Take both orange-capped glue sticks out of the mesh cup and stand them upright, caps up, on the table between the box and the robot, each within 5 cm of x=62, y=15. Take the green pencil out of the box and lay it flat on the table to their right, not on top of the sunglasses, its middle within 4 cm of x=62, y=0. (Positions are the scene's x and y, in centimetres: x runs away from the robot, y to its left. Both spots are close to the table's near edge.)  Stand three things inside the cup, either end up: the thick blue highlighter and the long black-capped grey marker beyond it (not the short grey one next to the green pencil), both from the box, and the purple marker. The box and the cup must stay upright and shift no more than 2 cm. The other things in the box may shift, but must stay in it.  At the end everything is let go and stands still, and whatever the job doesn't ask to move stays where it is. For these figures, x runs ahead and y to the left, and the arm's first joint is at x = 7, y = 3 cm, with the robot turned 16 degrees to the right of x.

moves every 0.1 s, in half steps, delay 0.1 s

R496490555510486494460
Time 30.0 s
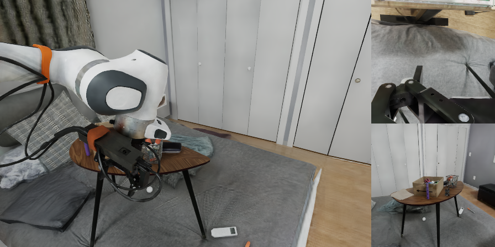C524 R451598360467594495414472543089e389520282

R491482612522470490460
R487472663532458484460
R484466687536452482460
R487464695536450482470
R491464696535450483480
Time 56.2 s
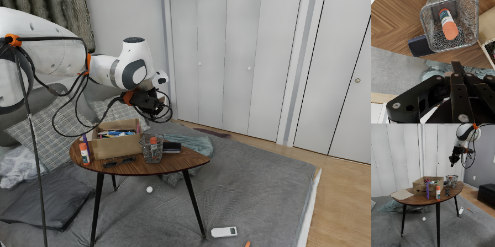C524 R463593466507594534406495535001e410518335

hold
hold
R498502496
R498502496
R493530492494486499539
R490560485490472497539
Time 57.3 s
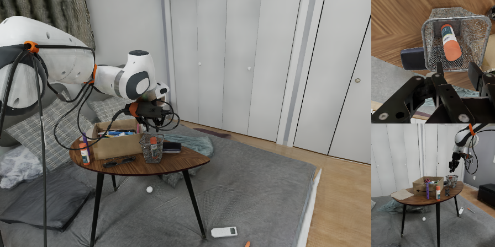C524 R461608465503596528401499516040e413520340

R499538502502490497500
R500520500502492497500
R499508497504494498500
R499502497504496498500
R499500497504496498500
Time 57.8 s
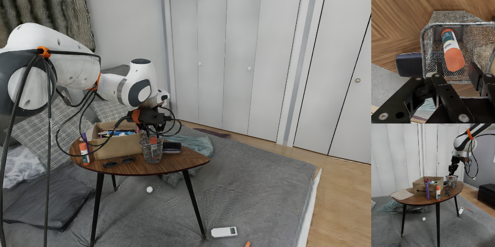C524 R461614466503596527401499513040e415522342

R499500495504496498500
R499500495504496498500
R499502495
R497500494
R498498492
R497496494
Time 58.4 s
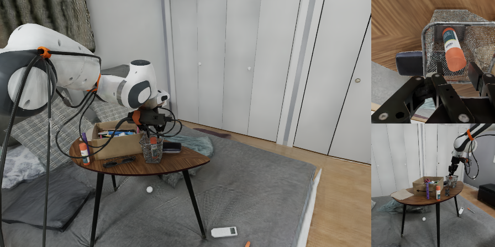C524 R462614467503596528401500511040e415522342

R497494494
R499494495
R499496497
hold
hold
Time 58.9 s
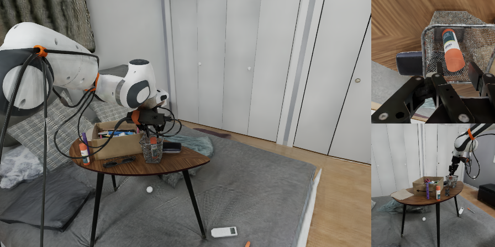C524 R461613466504596529401500511040e414521341

hold
hold
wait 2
R499508502500498500500
R497514501
R496516502500496500500
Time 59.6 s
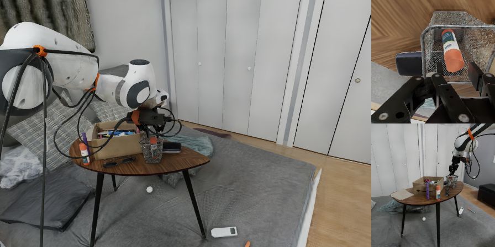C524 R461614465503596529401500511040e414521341

R497520505
R498520508502496501500
R498520511
R500522512
R501524514
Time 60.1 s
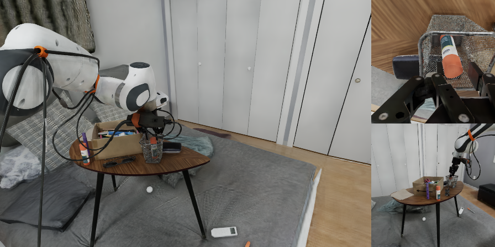C524 R460616465502596529400499509040e414521341

R503524515
R502524517
R502524517
R502524517
R502524517
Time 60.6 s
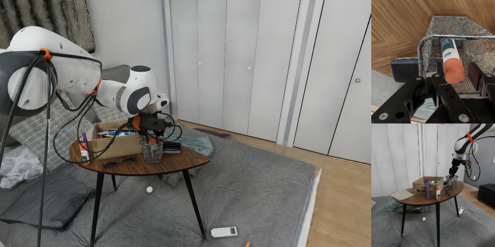C524 R460619465502596529400499509040e415522342

R501524519
R501524519
R500518516
R498514515
R499508513
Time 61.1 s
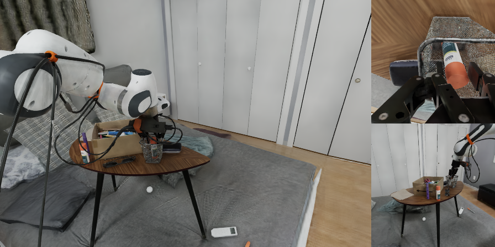C524 R461622466502596529400499509040e416523344

R499506513
R499506513
R499506513
R497506512
R498504511
R499502509
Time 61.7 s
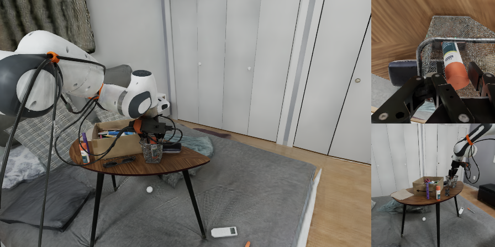C524 R461623467502596529400499509040e416523344

R502500508
R503498506
R503498502
R503498499
hold
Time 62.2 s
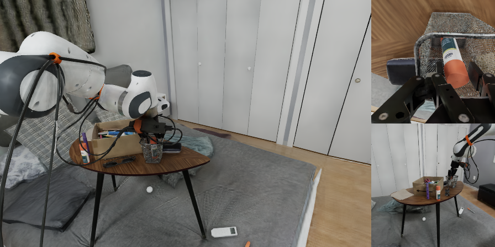C524 R460623468502595530400499508040e416523345

hold
hold
R501500498498500499461
R501502498498500499461
R499500497498500499465
R499500497500500500474
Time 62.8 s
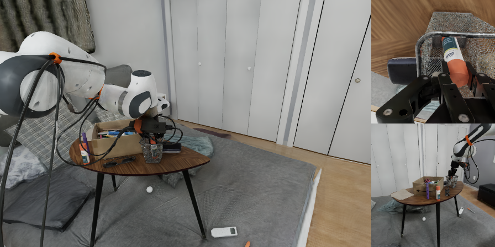C524 R461623468502596530400500508026e416523345

R499500497500500500475
R499502497500502500475
R499480497
R499460495
R498428492500494500490
R497400489500490500490
R495376485500478500490
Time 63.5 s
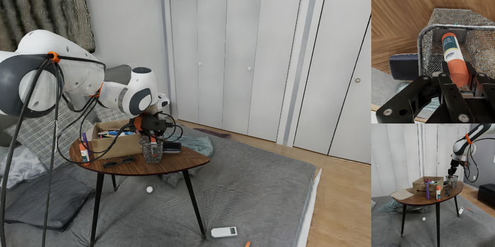C524 R461619469502596529400500508026e416523344

R494362483499470502490
R489352480501452503490
R482346478500440504490
R443378472501432505490
R403412467501432505490
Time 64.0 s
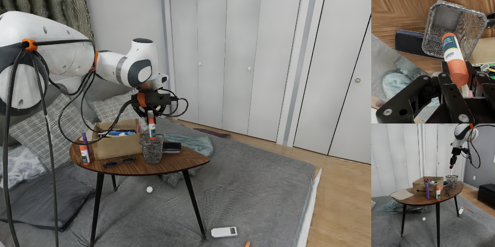C524 R460594466497596527401501484026e413520339

R368456461501436505490
R348484456501440505490
R341500448501444505490
R339508439502446504490
R342514434502450504490
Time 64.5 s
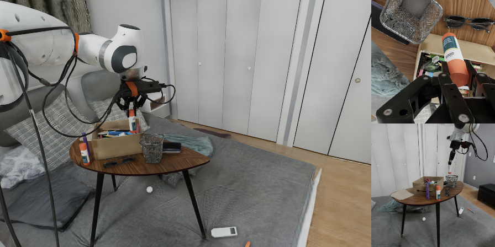C524 R438587461485596522414498449026e408518334

R345520429502452504490
R354540430503460502490
R364560431503468502490
R382584444505478503490
R398600457506486501490
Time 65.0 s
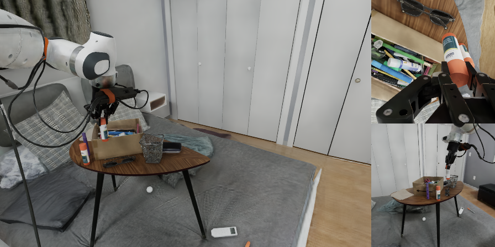C524 R410593452478596515430496428026e400515327

R423608477506492501490
R442606492507494500490
R459596507508496502490
R468586516508498502490
R476566518507500504490
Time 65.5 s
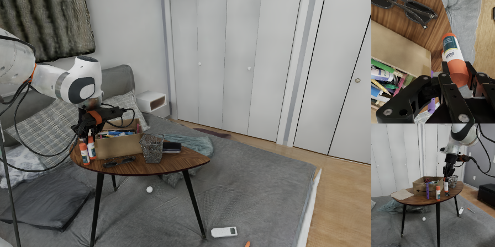C524 R397612449479597514434497425026e397515326

R481550517505500503490
R486528513505500503490
R491512508505500503490
R493504505506500501490
R494500503506500501490
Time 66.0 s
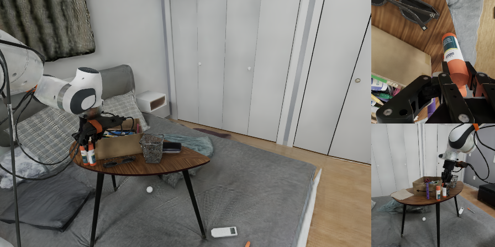C524 R395620451478596514434496425026e399516331

R494500503506500501490
R494500503506500501490
R493500500
R495500497
R500500496
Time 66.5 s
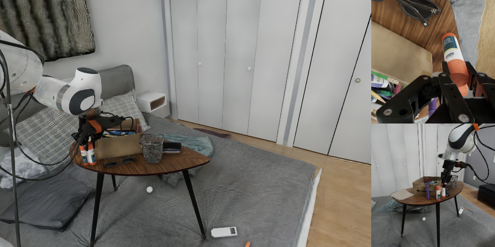C524 R394620452478596516434498425026e399516331

R503498495
R506496494
R505494496
R503496495
R500498496
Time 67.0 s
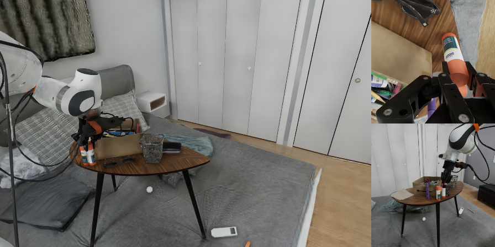C524 R394620452477596517434498425026e399516330

R499500497
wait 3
R498506503
R496510507
R494516510
R496514511
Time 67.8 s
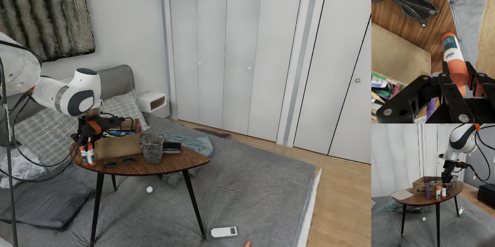C524 R394620451477596517435498424026e398516329

R496518514502500501490
R498522515
R497522512
R497522512
R497518512
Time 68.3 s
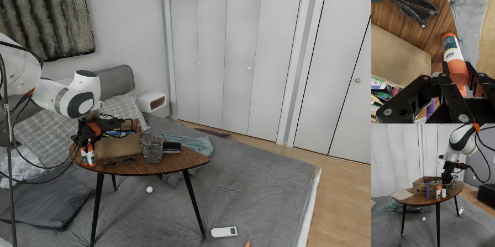C524 R394622451478596518434499425026e398516330

R497516512
R496512514
R496510514
R495510513
R496510511
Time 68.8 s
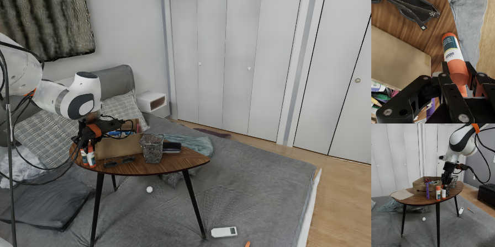C524 R394623452478596518434499425026e399516330

R496508511
R497506510
R498504508
R498504508
R497504505
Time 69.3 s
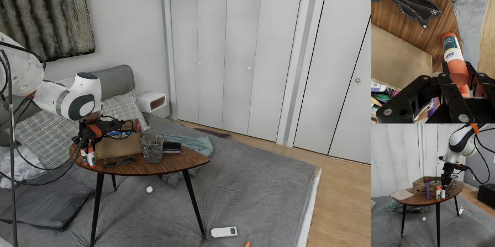C524 R394624453477596518434499425026e399516331

R498504503
R498504499
R499504497
R499504497
R499504497
R499504497500500500517
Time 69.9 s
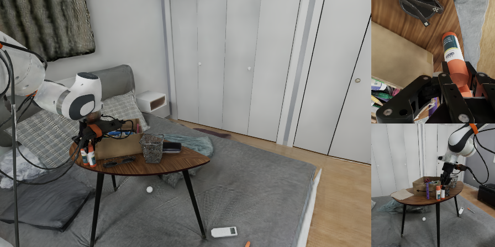C524 R394624453477596518435499424026e399516332

R501504498500500500517
R501504498500500500517
R502500497501500498508
R508470493
R513440489
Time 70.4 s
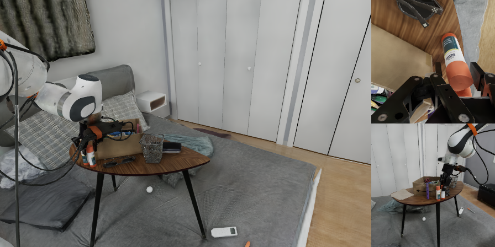C524 R393626453476596518435498424043e400517333

R521406487500496496500
R527380481498492492500
R537358489496478484500
R546348496493468475500
R541380533492452465484
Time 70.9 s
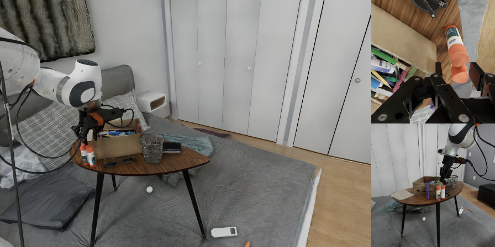C524 R396610454479596517440501420043e399516330

R534418566489442459484
R521466600487436455488
R508500627485434454500
R503518643484434456500
R506520649486434457500
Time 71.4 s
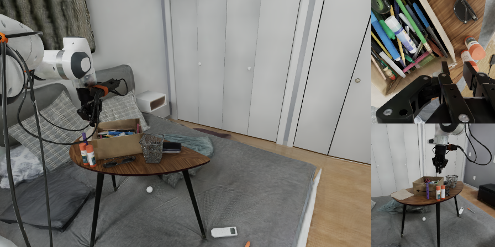C524 R400598466502599510477510403026e401520341

R511516649486434457500
R515510650487436455500
R525526625489450463500
R532544601493464473500
R544552564494480483500
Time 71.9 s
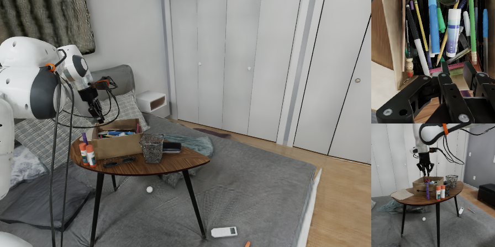C524 R398606491524597509521504402027e401535366

R550550538497492489500
R546528524500498493500
R537510517503502495500
R527490513505502496500
R524480511505502496500
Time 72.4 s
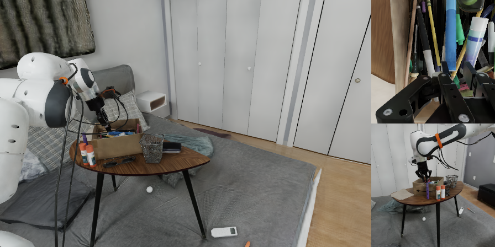C524 R402619496527596507528499404027e402543374

R523476509505502496500
R521476508503502495500
R522476506503502495500
R522476506503502495500
R519480504
R514486499
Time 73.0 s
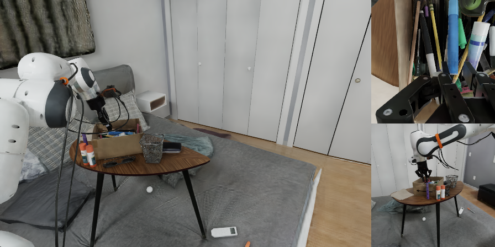C524 R404617498528596509528500404027e402543374

R509492496
R504496493
R500498493
R499498495
R498498496
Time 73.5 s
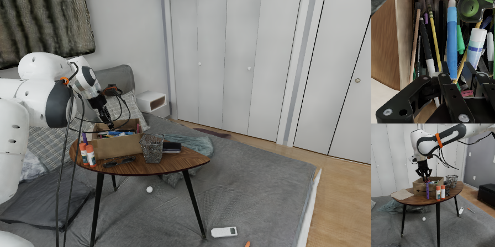C524 R406616498529595509527500404027e402543374

R497498498
R497498498
R497498498
R497498498
R497498498
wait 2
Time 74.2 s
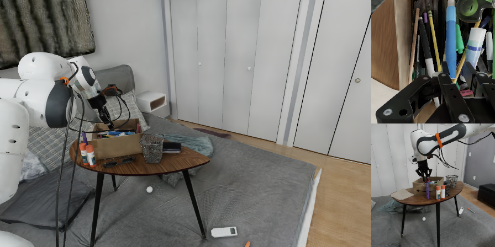C524 R405616498529595508527500404027e402543374

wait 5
R502508501
R503514502
R503514502
R505520503
R507524504
R507526504
R509530505
R511532509
R512530511
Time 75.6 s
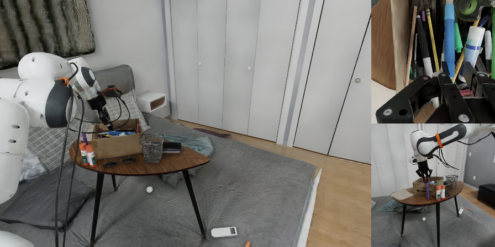C524 R405617497529595507528499404027e402543374

R513532514
R513534514
R512532516
R512532516506502501500
R512534516506502501500
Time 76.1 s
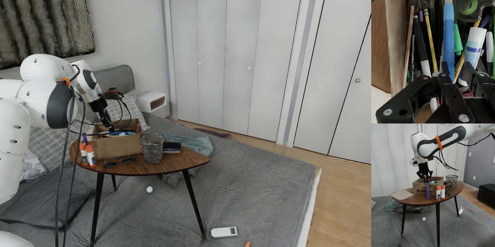C524 R407620497530595506527498404027e403543375

R510532515
R508526514
R508522514
R506518513
R506516513
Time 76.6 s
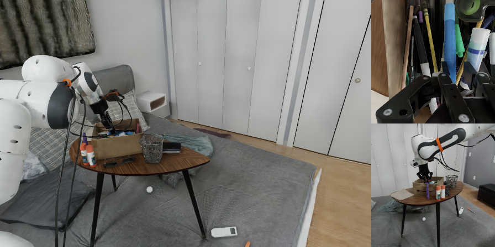C524 R407622497530595507527498404027e403544375

R506516513
R506514510
R505510507
R502506504
hold
